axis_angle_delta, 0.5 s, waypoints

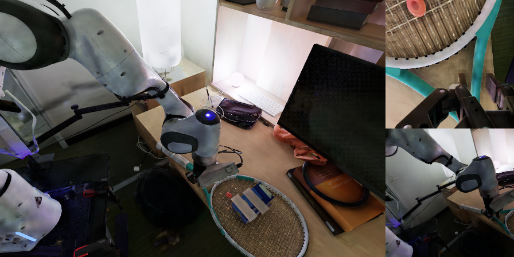R 575 8 28, -1 1 -100, -98 -19 0, 32. Camera 432 -379 715, 19 70 -69, 97 -26 0

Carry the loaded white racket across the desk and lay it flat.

position: -0.1 -0.2 -1.3; rotation: -0.79 -0.45 0.42 0.2; gripper: 3.2
